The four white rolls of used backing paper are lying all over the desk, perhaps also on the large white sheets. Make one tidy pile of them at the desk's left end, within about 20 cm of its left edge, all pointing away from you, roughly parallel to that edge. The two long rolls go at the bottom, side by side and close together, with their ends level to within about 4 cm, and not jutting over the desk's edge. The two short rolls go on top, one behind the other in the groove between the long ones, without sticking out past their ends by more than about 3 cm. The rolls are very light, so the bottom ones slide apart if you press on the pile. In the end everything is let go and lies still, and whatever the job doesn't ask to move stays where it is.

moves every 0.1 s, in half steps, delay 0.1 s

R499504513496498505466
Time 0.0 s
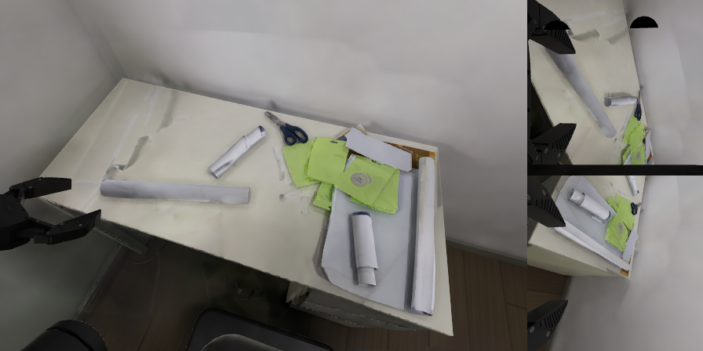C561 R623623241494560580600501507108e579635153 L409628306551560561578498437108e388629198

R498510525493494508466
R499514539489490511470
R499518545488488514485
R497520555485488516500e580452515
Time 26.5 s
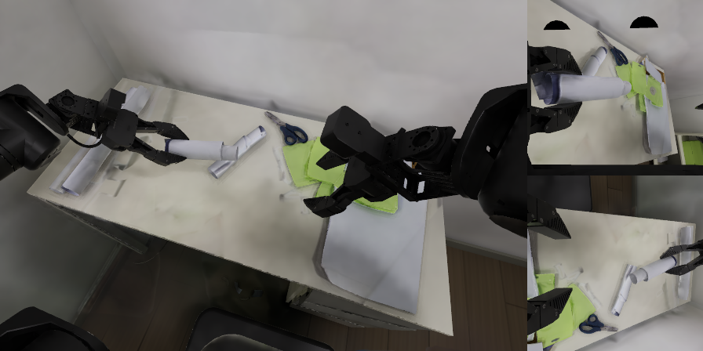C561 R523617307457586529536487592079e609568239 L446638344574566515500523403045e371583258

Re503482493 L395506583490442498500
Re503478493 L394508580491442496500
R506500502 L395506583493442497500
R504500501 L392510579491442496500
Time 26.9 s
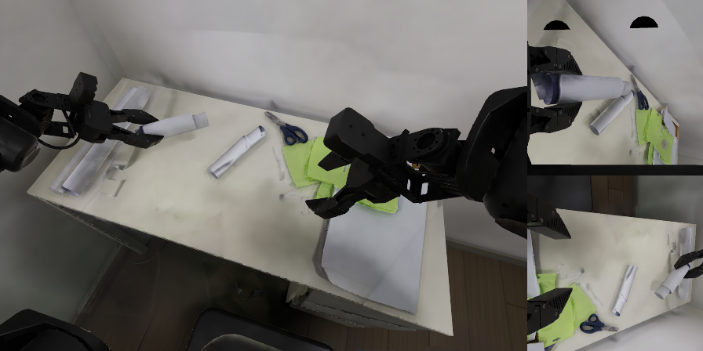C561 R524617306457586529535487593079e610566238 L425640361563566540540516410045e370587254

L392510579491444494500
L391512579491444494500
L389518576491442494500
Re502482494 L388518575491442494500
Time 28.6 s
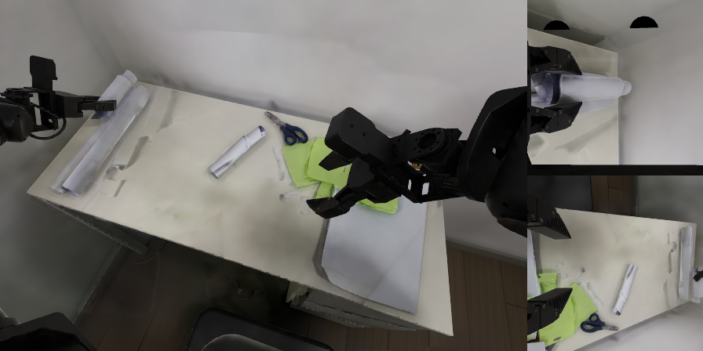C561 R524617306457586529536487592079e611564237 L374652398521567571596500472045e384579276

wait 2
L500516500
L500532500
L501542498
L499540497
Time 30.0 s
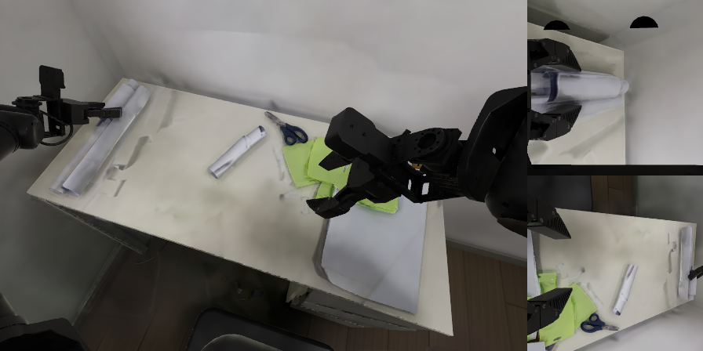C561 R524617306457586529536487592079e611564237 L374659398521568571596500471059e386583278

L497482490
L494464483
L503436471
L516422459499502497500
L568424450498510495514
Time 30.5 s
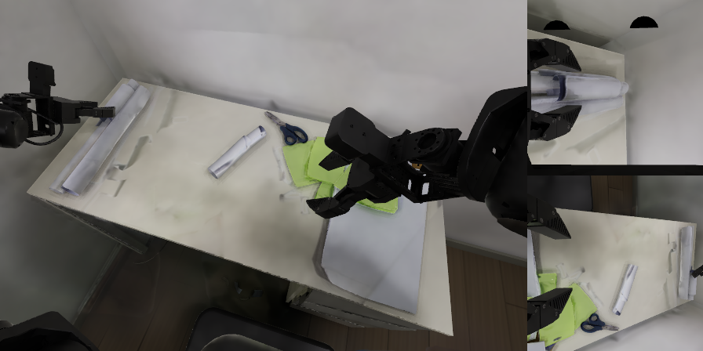C561 R524617306457586529536487592079e611564237 L373653392519569569596502471059e379579271

L610432447497514497514
L641454451496518499511
L649468457496520500500
L648492454493520501500
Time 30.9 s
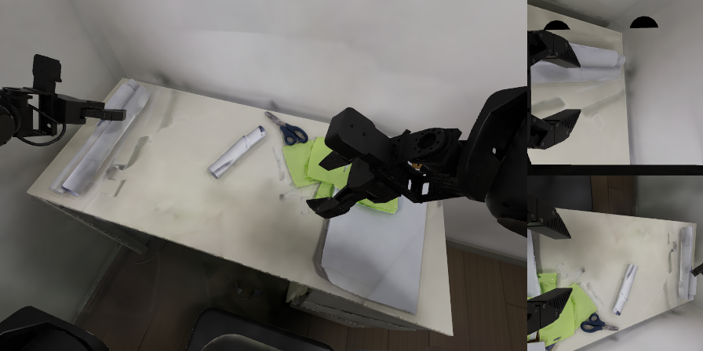C561 R524617306457586529536487592079e611564237 L392644381525573564593500463072e371581258

L644504454492520503500
L640510453491520505500
L638512452490518504500
L637516450489518506500
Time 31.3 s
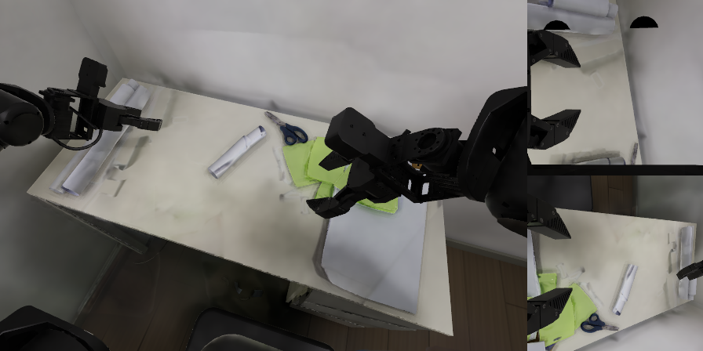C561 R524617306457586529536487592079e611564237 L421644372531577556588500452072e372579260

L637518450491518507500
L634518451491518507500
L627518452491518507500
L613514460493516506500
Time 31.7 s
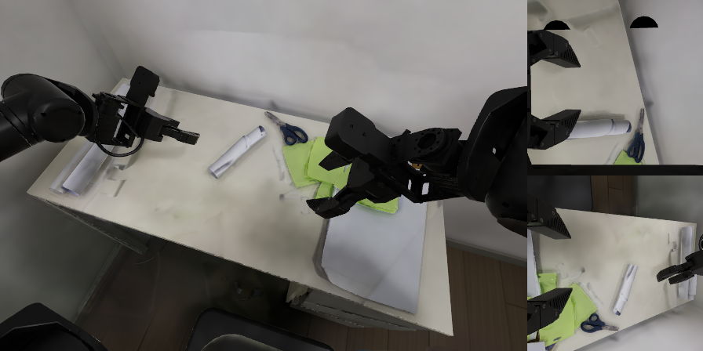C561 R524617306457586529536487592079e611564237 L448647363533582547582500442072e378571268

L601514463493514506500
L584512469494512504500
L571508473496510505500
L536508485497506503500
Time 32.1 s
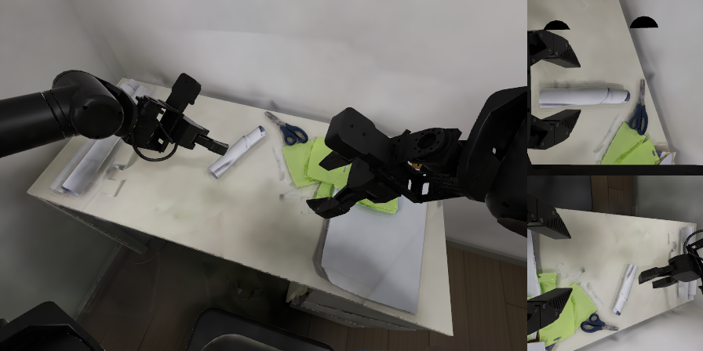C561 R524617306457586529536487592079e611564237 L467649356534585541576500435072e386565276

L515504495
L499502502
hold
hold
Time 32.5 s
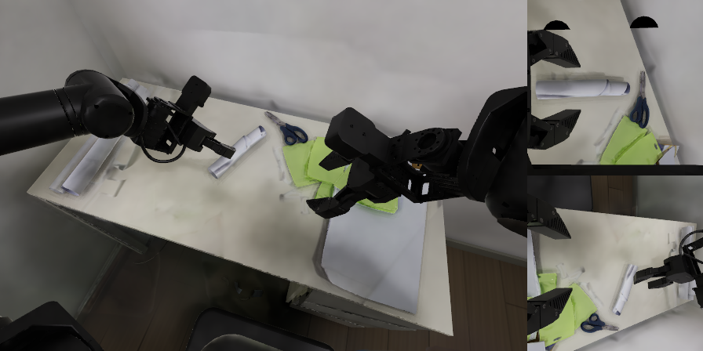C561 R524617306457586529536487592079e611564237 L470649355535585539575500434072e389564279

L509522510
L518546520
L524568525
L527576530
L526570528
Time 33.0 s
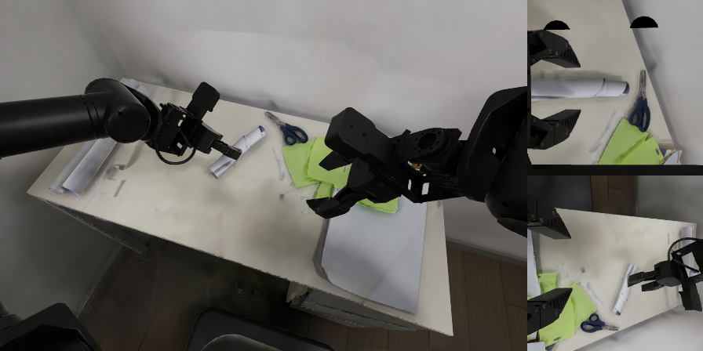C561 R524617306457586529536487592079e611564237 L475658359535585539575500434072e394565283

L518562525
L514546519
L511536515
L505518509500500500460
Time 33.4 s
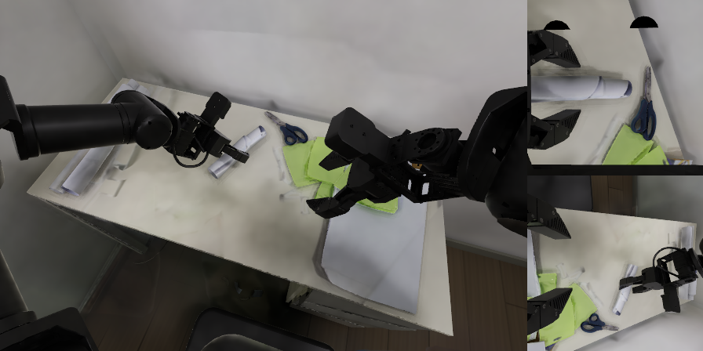C561 R524617306457586529536487592079e611564237 L479669364535585539575500434072e401569289

L501504503500500500460
L499498502500500500464
L499498502500500500483
L499500502500500500493
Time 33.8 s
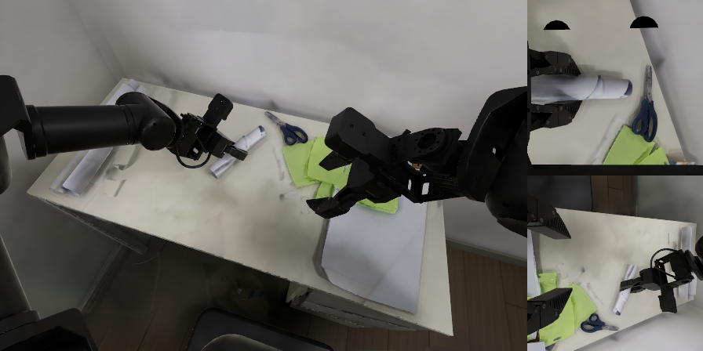C561 R524617306457586529536487592079e611564237 L479671365535585539575500434036e402570290

L500500500500500500493
L500500500500500500493
L500474500500500500506
L500450500
L497416503
L489400500
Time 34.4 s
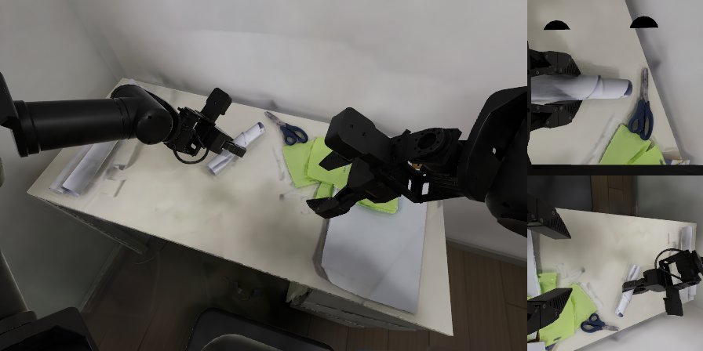C561 R524617306457586529536487592079e611564237 L478664364534586538575500434036e400568288

L451400498501494496500
L419408493500490496500
L384446488500486496500
L375470488500484496500
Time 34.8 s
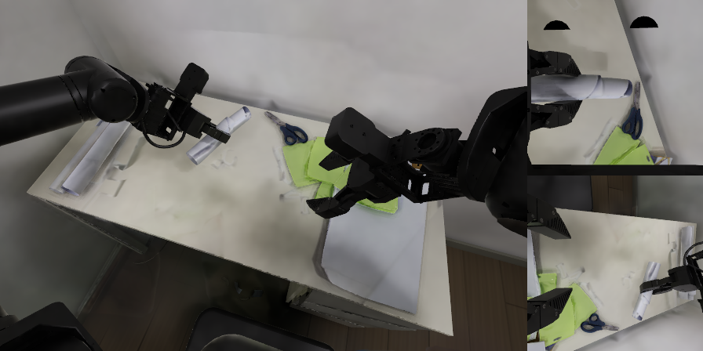C561 R524617306457586529536487592079e611564237 L466647364534585540578498438036e390564280

L367496483495484496500
L370496486498486495500
L370498486498484495500
L370498484498482495500
